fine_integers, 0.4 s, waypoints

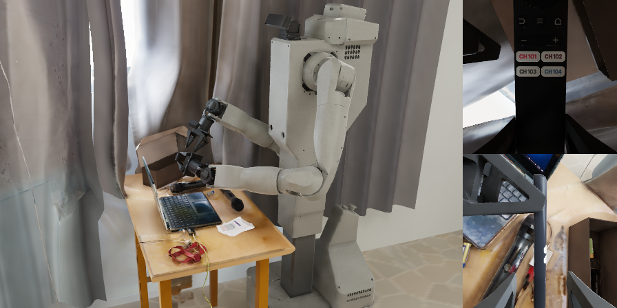R 469 -185 197, 60 21 -78, 59 -77 24, 44. L 532 -131 175, 35 -93 11, 44 6 -90, 40. Camera 976 1694 874, -33 -88 -34, -94 35 0
46913,-18462,19680,27483,10493,10438,4425,53243,-13130,17484,783,17799,-18217,4005

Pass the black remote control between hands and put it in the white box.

48877,-17737,16585,27456,10488,10428,4544,53240,-13136,17505,794,17796,-18220,0
